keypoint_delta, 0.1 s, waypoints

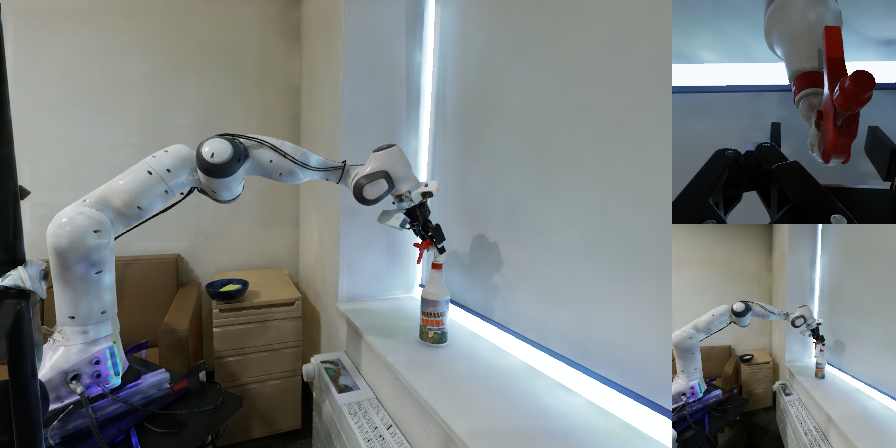R 303 192 987, 51 84 20, -29 -5 96, 65. Camera 528, 0 12 99, 100 -2 0

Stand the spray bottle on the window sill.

R481470493505502476492500522
